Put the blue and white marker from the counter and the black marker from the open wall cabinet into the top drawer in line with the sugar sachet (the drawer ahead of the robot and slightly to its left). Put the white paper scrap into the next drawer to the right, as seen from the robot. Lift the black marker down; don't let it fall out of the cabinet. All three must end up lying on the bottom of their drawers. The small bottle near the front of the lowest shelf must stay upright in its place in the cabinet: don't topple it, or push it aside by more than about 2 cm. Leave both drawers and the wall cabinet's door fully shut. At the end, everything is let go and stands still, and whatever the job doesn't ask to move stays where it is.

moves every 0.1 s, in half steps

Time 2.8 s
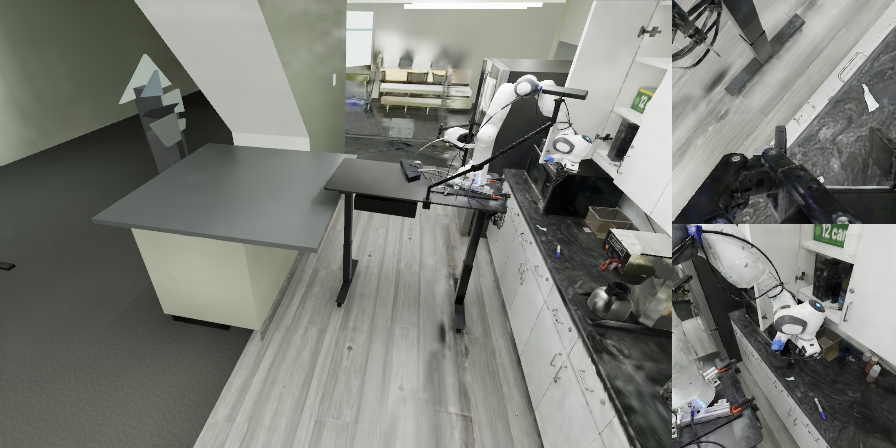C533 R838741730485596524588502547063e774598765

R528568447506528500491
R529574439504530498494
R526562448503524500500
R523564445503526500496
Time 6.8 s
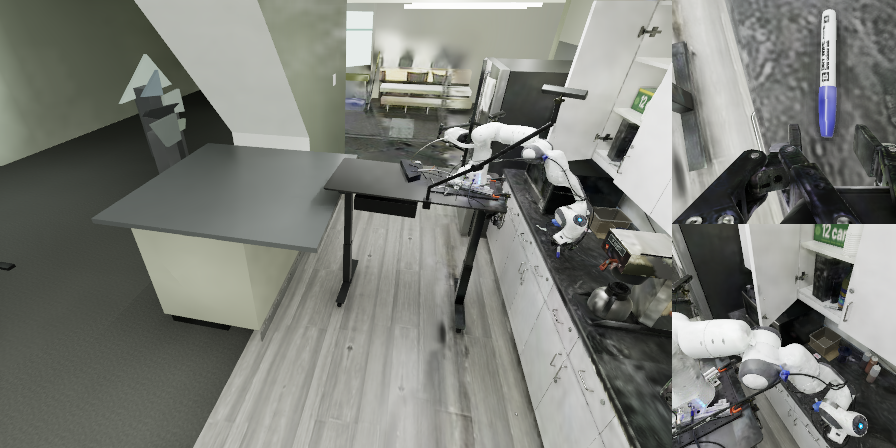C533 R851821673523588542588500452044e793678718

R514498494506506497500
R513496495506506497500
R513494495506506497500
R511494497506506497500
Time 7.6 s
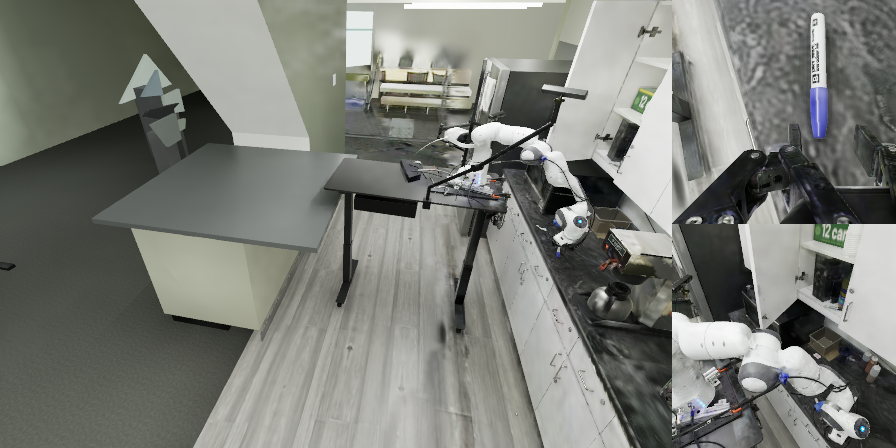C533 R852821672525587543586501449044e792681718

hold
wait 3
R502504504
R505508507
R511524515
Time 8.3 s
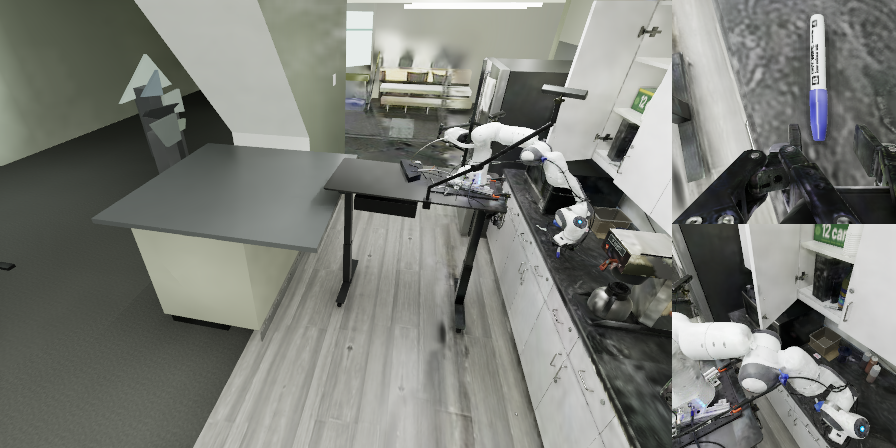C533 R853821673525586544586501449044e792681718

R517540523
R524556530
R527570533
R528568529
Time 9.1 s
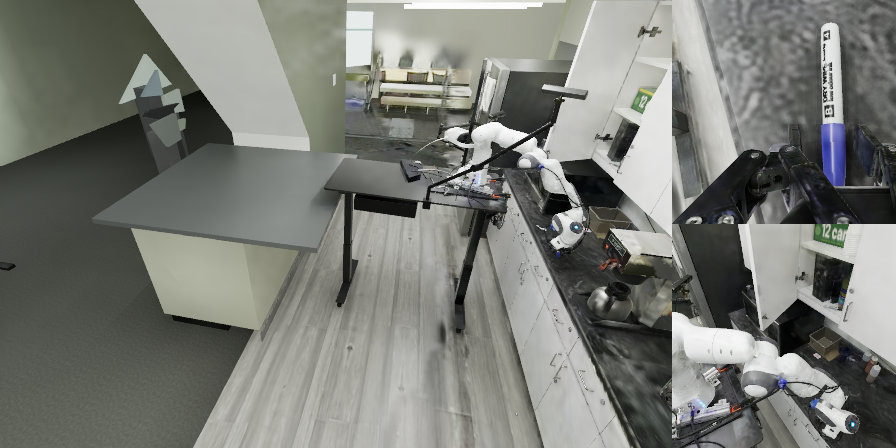C533 R857835682525585546586502449044e793693722

R510516493494502500500
R508512491494502500500
R507510493494500500500
R505510494494500500493
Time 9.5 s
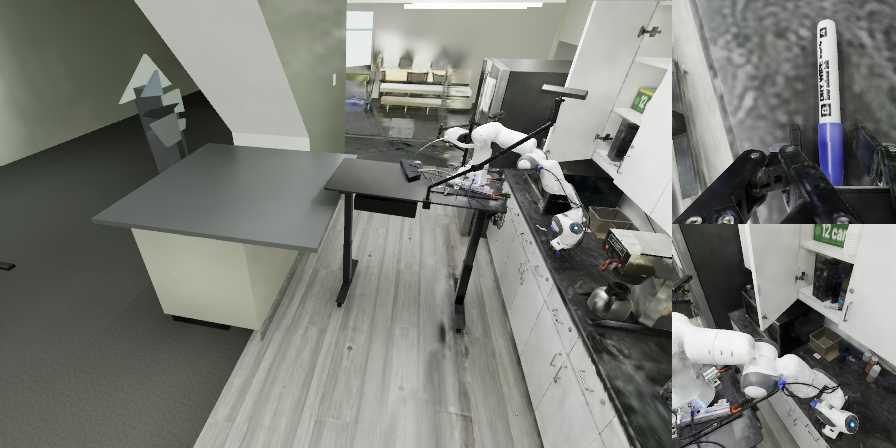C533 R858835682526585545586501448043e793695722

R504510496494500500493
R506510497494500500491
R506510497
R504508496496500502464
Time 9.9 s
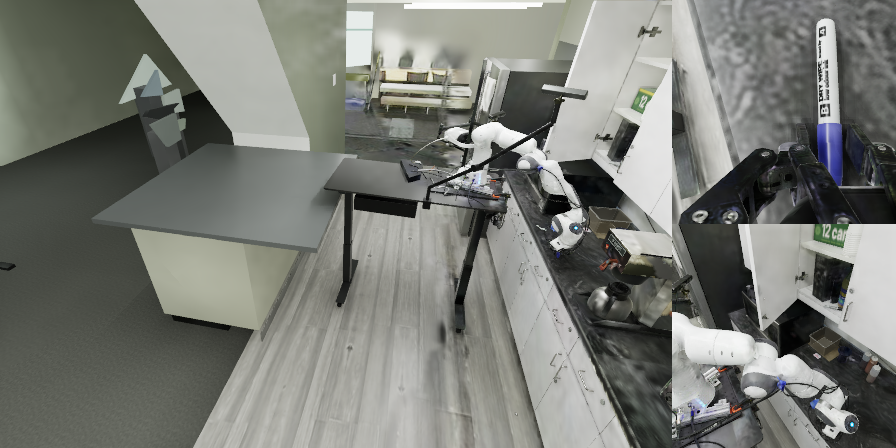C533 R858836682526586545586501448032e793696722

R503506497496500502467
R501506496496500502471
R501506496496500502481
R501506496496500502483
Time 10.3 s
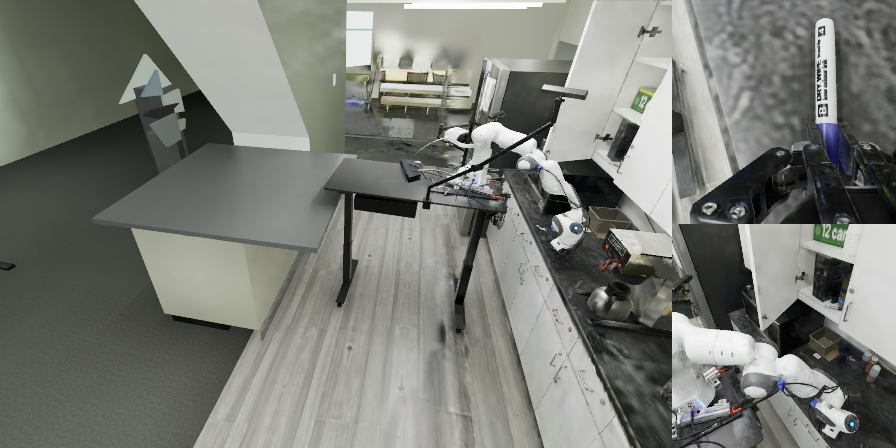C533 R859836681526586544586501448017e793696722

R500506497496500502483
R499506499497500500483
R496506499
R496506499
R496506499
R496504499
R494496500
R494488500
R494462500
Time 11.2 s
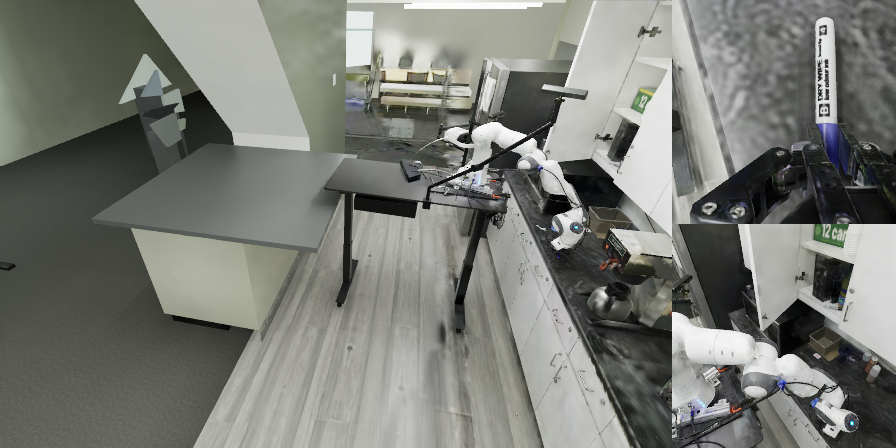C533 R859836681526586543585500448017e794695723

R493436502
R493410505
R493388510
R492392514506496500490
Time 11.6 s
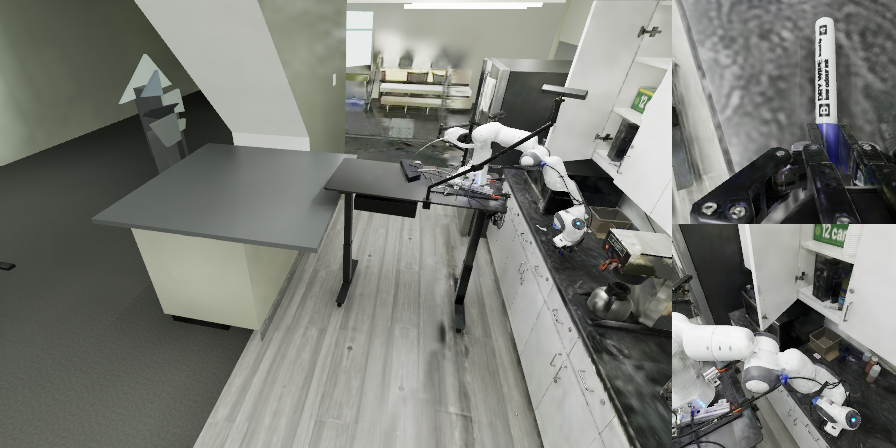C533 R860831679527588540585499447017e795689722

R489406520506496500490
R485434525506494500490
R483454525506494500490
R484468523506494500490
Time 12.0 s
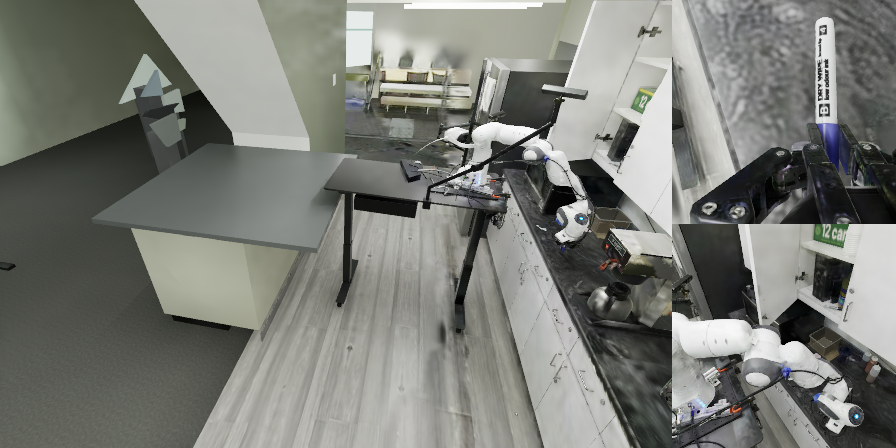C533 R860823679526587541585500447017e796680721

R487472520504494498490
R489472517504494498490
R492470514504494498490
R493472513
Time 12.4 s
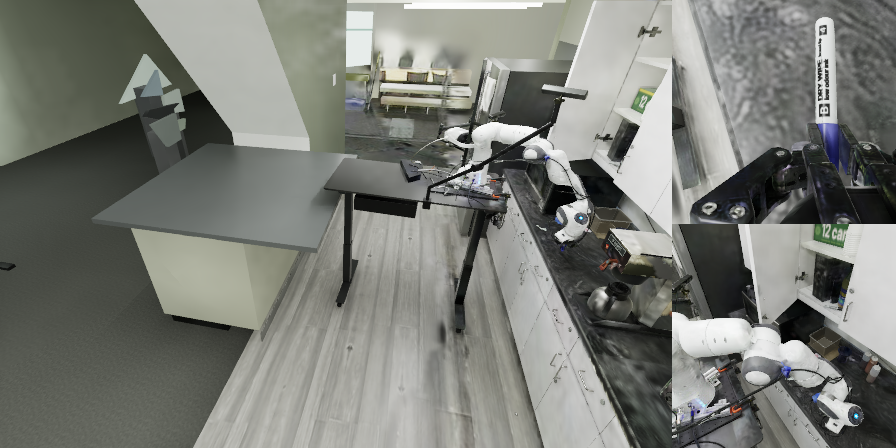C533 R860821679526587541585499448017e796678720

R492480514
R491490516
R491498513
R493502507
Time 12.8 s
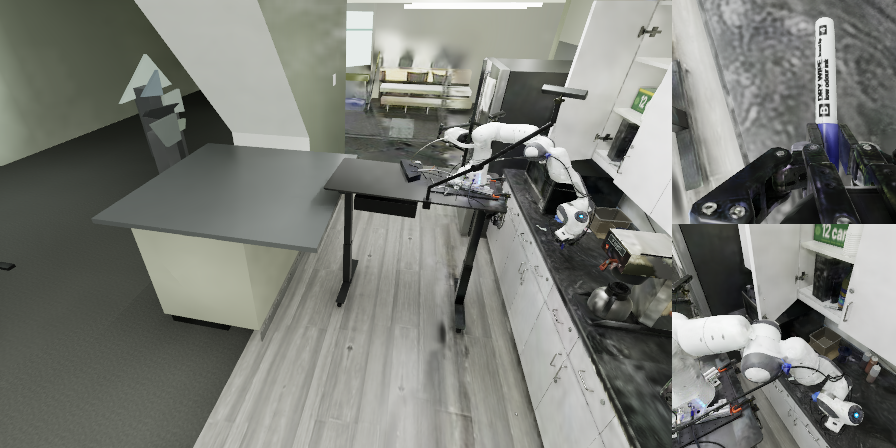C533 R859819681525587543586500449017e796675720

R499504501
hold
R504502496
R504502496
R504502496
R504502496
R504502496
R504502496
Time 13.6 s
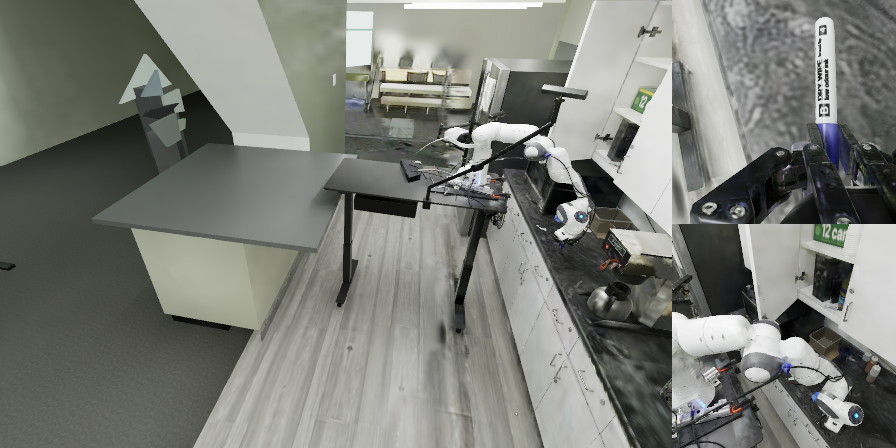C533 R858819681525586543586501449017e796675720

R503504497
R501504499
R500506500
R500506500
R496506502501504501490
R492506503503508503490
R479504505507518507490
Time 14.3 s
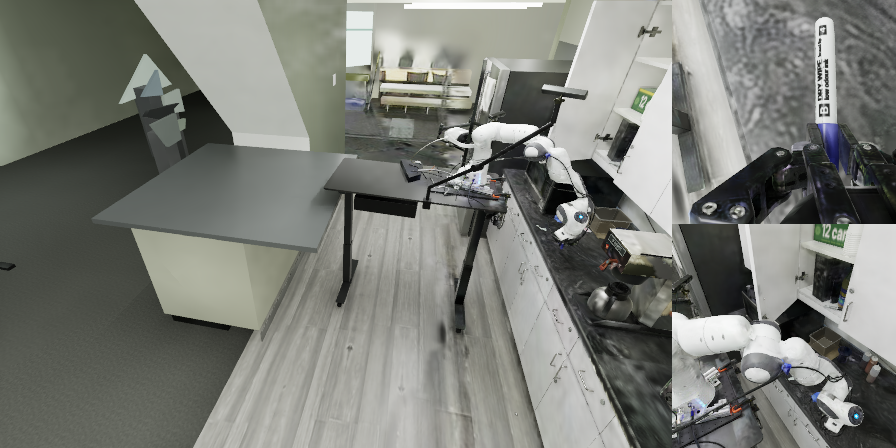C533 R858819681526586544585501448017e796675720

R468500511510528509490
R451498518515538514490
R440494524519546518490
R432488527521550519490
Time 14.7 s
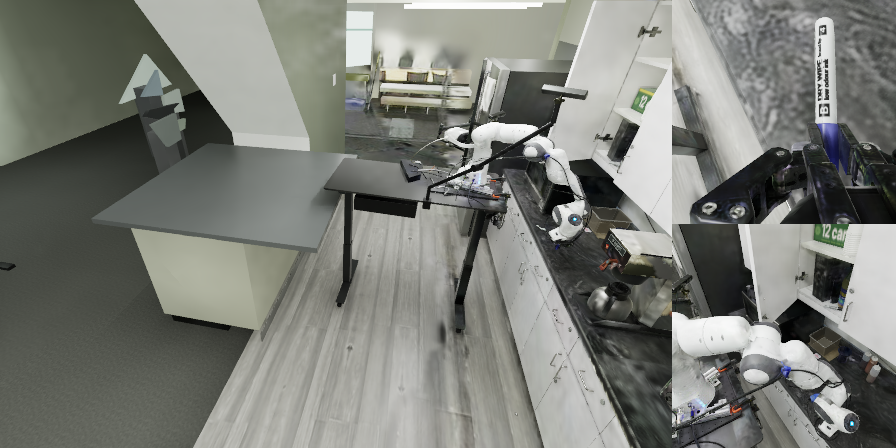C533 R853822683529584545575510434017e794675719

R430482528521550519490
R430476531521550519490
R429476533521552522490
R431478534521552522490
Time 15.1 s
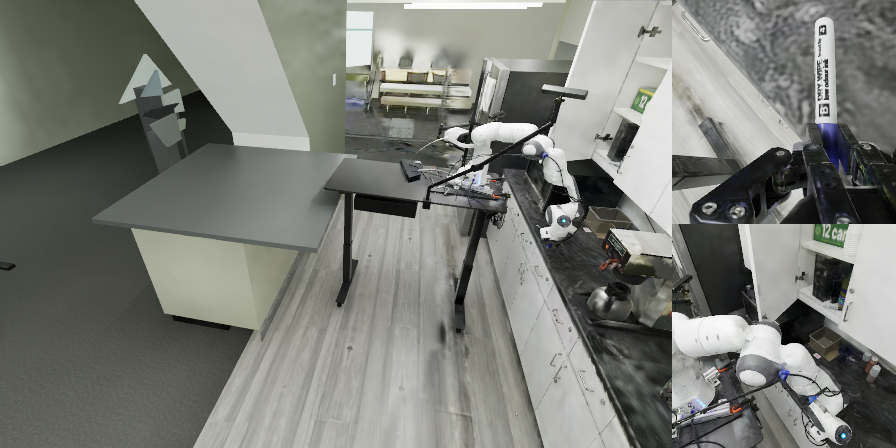C533 R843822686533582548555524420017e792671717

R432480535521552522490
R432482535519552523490
R432482535519552523490
R435484535518550522490
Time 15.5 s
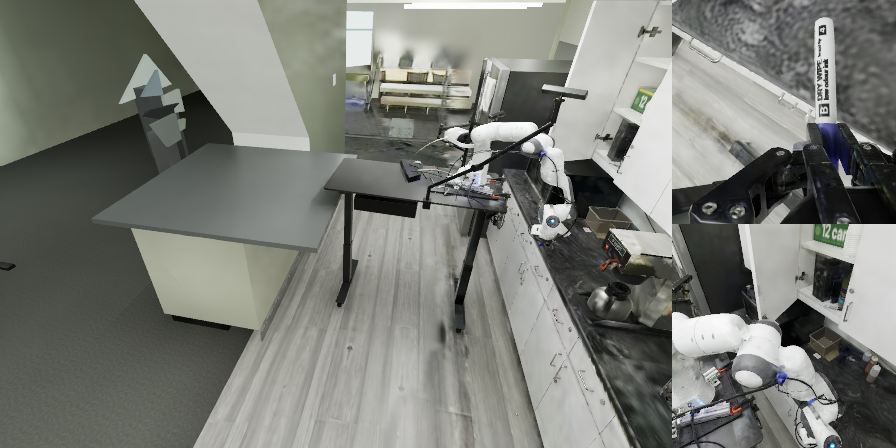C533 R835822689537580548534536413017e789668715

R436484537518550522490
R439486536519550523490
R441488535519552523490
R445490533519552523490
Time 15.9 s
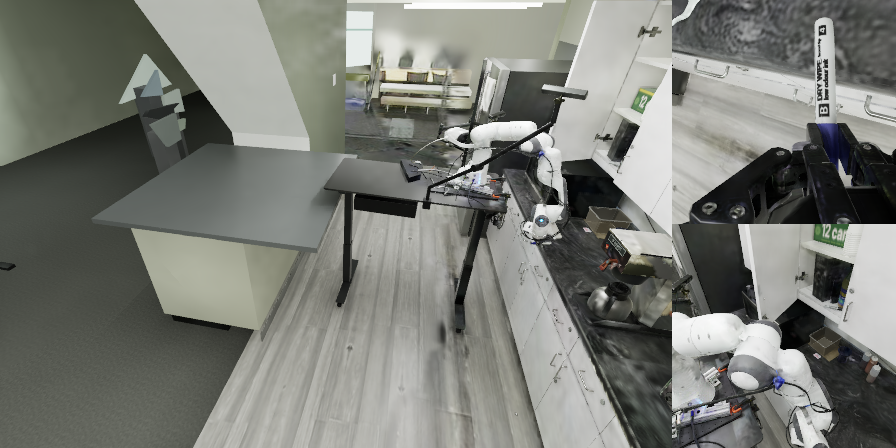C533 R827823693541578546509547412017e787666713

R448492533519552523490
R453494533519550523490
R456496533519550523490
R462498530519550523490
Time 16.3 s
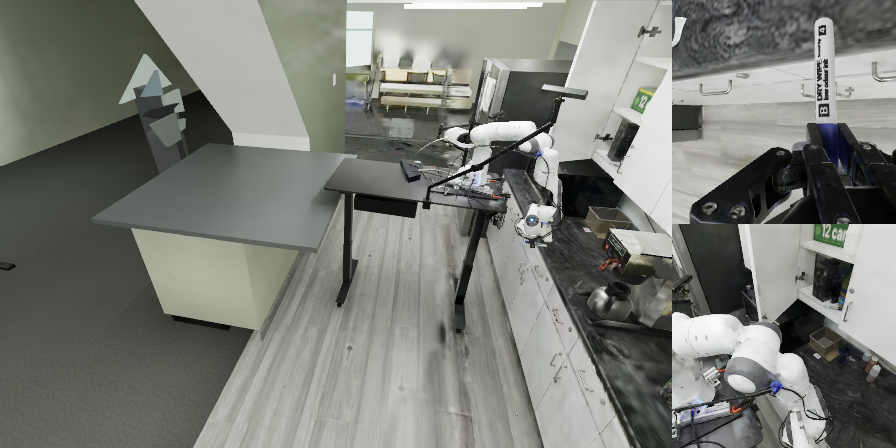C533 R820825696546578543479557420017e784665712

R466500531519550523490
R470502530518550522490
R476506529519550520490
R483510530521550522490
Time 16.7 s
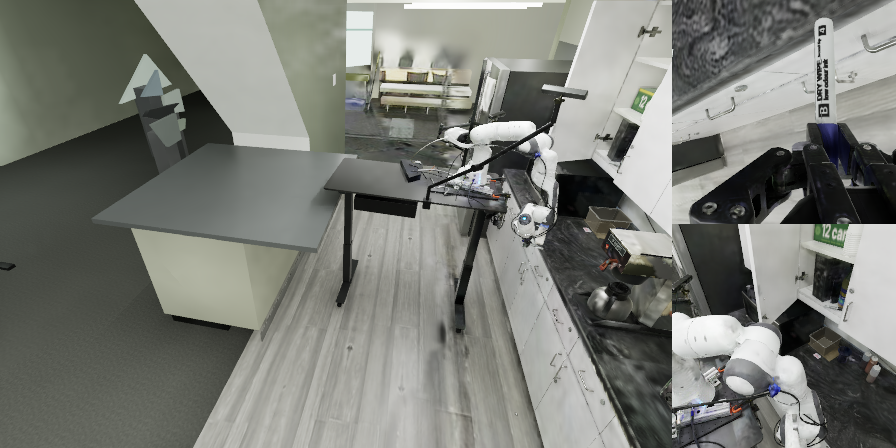C533 R817827699549578539456561434017e783666712

R490516529521550522490
R498524528521550522490
R504530528521550522490
R510534528521550522490
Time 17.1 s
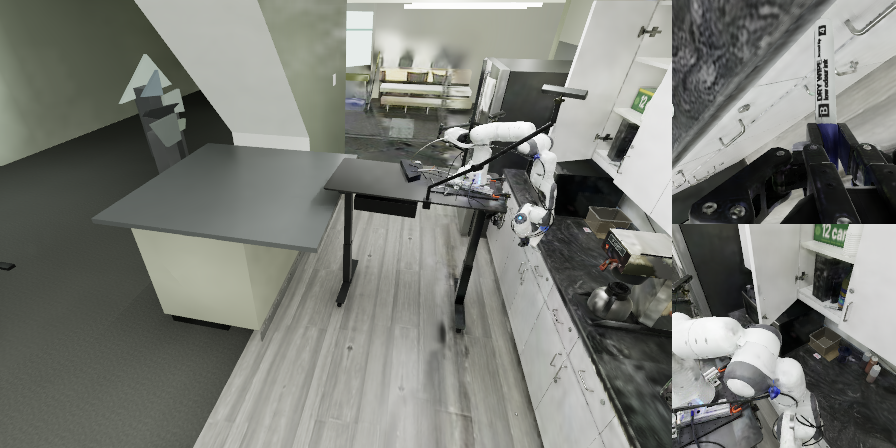C533 R817831701552578535436562455017e783667711

R515538525522550520490
R523542519522550520490
R532546513522550520490
R540550510519548520490
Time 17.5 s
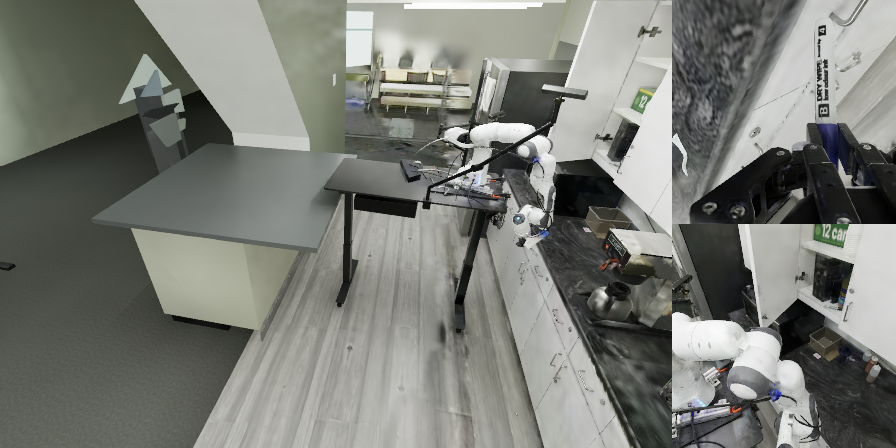C533 R821836703554579531423561479017e784672712

R546554509519548520490
R548552509518542519490
R543548510515536519490
R537542507512530517490
